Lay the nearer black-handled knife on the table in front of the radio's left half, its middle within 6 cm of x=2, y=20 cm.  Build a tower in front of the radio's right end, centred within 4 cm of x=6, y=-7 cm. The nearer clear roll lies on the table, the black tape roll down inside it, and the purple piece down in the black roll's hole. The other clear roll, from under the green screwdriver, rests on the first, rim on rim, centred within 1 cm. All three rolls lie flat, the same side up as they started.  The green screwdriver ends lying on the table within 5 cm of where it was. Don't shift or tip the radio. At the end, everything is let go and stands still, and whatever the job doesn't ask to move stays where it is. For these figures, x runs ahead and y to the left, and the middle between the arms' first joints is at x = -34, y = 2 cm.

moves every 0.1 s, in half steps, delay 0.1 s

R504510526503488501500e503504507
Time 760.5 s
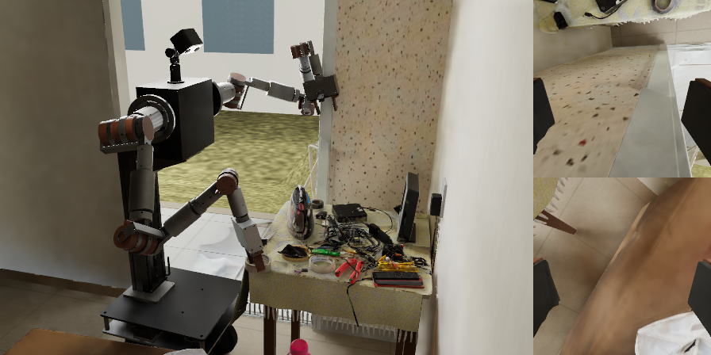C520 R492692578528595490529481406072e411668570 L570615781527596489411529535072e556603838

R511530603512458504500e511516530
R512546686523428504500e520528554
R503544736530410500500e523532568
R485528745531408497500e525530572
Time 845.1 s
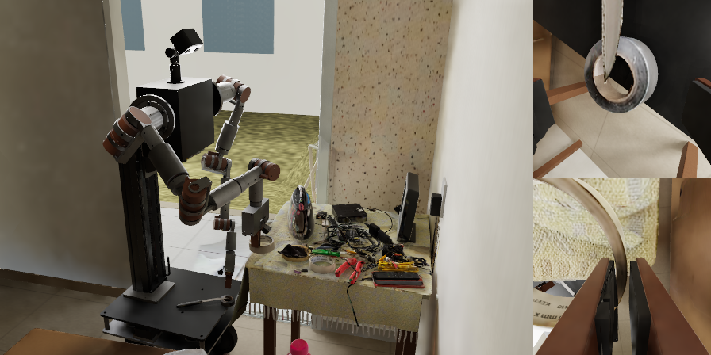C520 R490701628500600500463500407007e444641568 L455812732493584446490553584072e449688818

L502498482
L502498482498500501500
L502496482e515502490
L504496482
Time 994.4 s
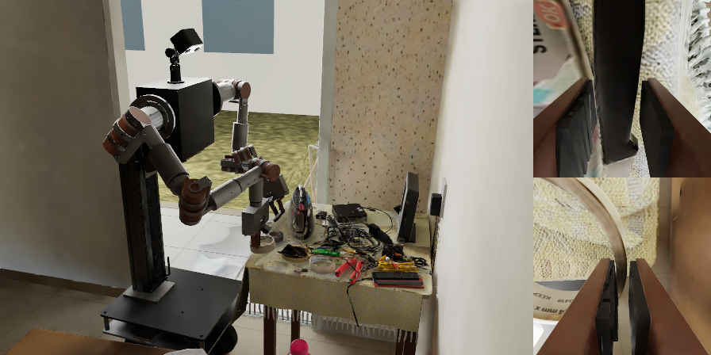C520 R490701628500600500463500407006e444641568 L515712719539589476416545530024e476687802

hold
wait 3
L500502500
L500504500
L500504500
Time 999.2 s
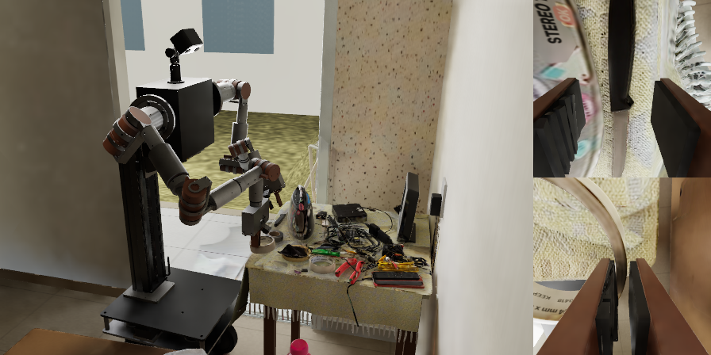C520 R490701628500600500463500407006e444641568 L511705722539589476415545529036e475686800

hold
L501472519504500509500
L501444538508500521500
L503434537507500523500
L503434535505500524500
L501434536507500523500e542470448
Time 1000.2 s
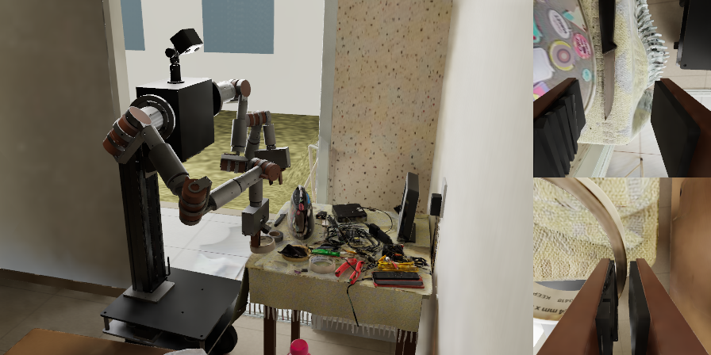C520 R490701628500600500463500407006e444641568 L511684736513598485408518534036e476678780

hold
R504500511498498501494 L500500500500500500500
R507500523499498503494
R509500529
R510500526501500504494
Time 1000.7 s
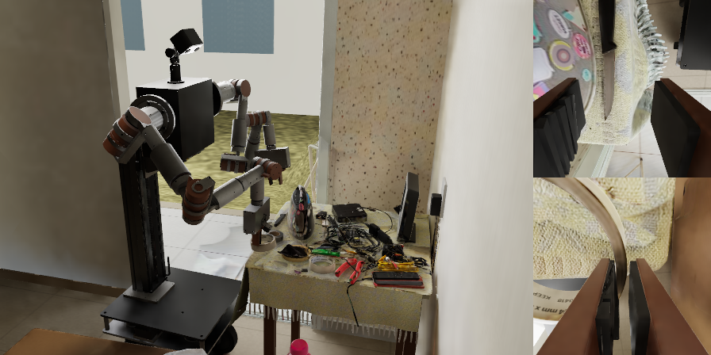C520 R491701631499600500464500407006e446642570 L511684736513598485408518534036e476678780

R507500519
R507500519
R509500524499500503494
R510500526
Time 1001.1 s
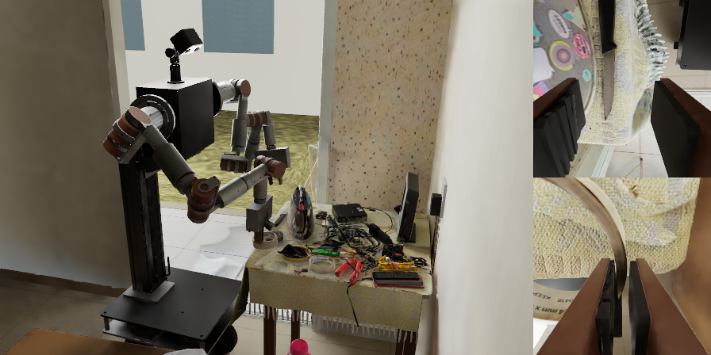C520 R493701636497600501464500407006e449643575 L511684736513598485408518534036e476678780

R511498528501500504494
R507500519
R507500519
R509500524501500502494
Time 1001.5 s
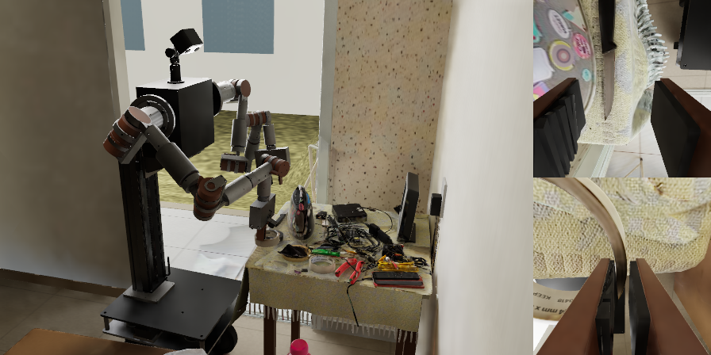C520 R495701641495600501464499407006e453643580 L511684736513598485408518534036e476678780

R510500526501500504494
R510498526
R507498519501500502494
R507500519
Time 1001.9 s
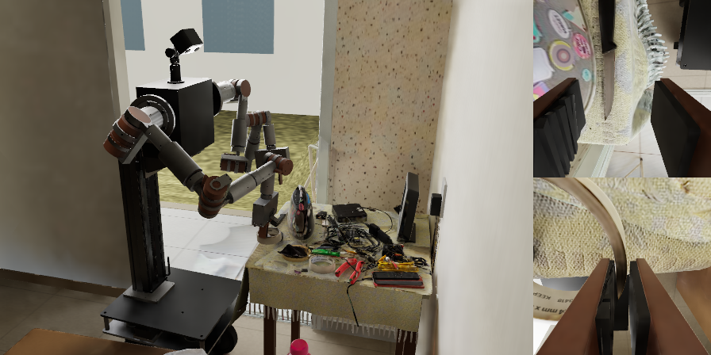C520 R496701646493600502464499407006e456643585 L511684736513598485408518534036e476678780

R509500524500500504494
R511500528
R511500528
R504500518501500502494
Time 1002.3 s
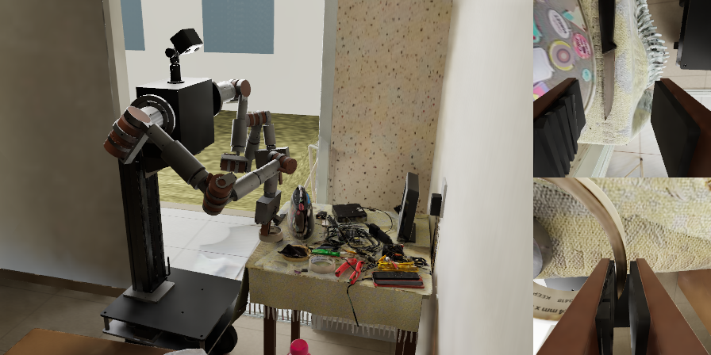C520 R498701650490600502463498407006e459643590 L511684736513598485408518534036e476678780

R506498517
R508500521501500504494
R508500521
R506500517
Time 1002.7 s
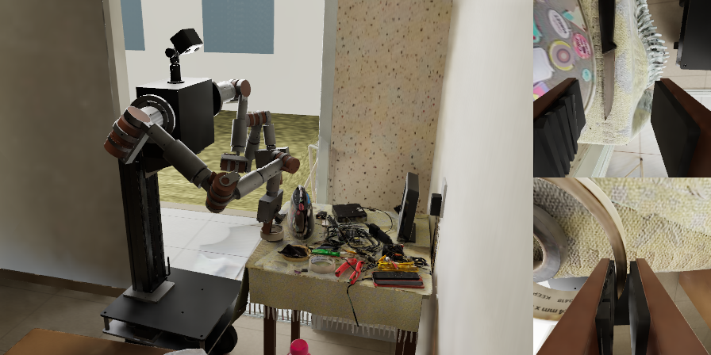C520 R500701655488599502464497407006e461643595 L511684736513598485408518534036e476678780

R506500515499500503494
R506500515
R505498513
R504498509
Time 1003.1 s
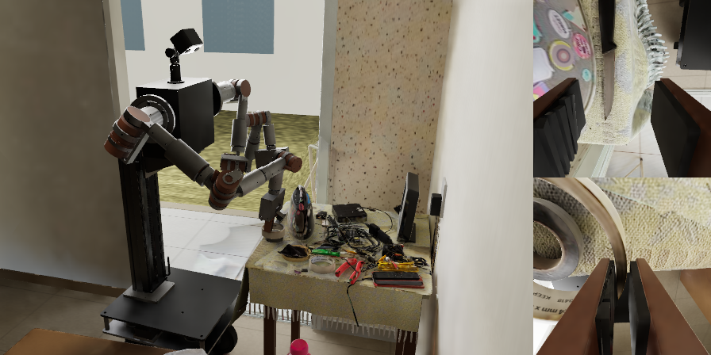C520 R501701658487599502463497407006e462643598 L511684736513598485408518534036e476678780

R504500509
R504500511501500502494
R504500509
R503500507
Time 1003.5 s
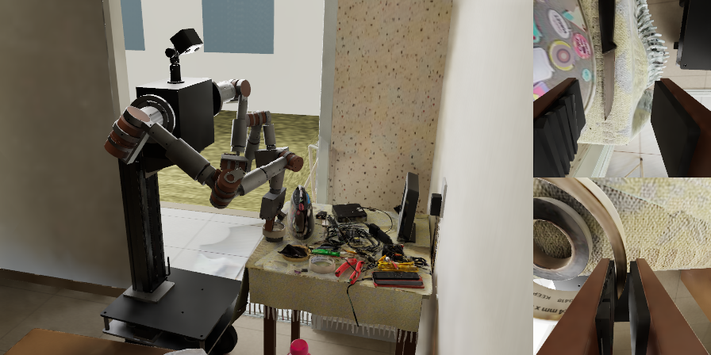C520 R502701660486599502463497407006e463642600 L511684736513598485408518534036e476678780

R503500507
R503500507
R502500506501498502494
R502500506
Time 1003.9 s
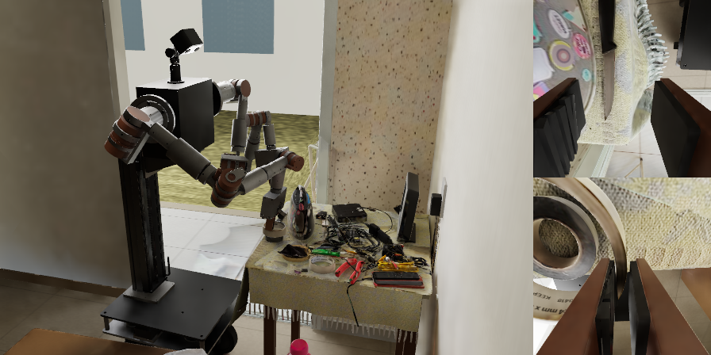C520 R502701661486599502463496407006e464642602 L511684736513598485408518534036e476678780

R502500506
R501500504
R501500504
R502500506
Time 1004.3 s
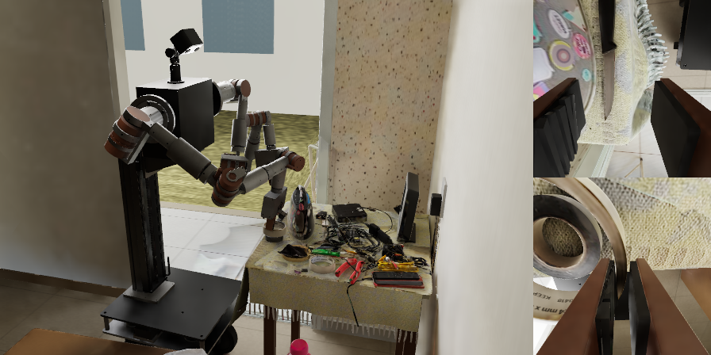C520 R503701662485599502464496407006e464642603 L511684736513598485408518534036e476678780

R502498506
R501498504
R501500504501500502494
R502500506
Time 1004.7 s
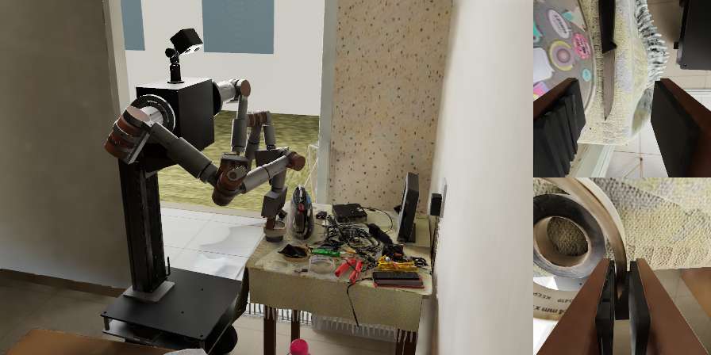C520 R503701663485599502464496407006e465642604 L511684736513598485408518534036e476678780

R502500506
R501500504
hold
hold
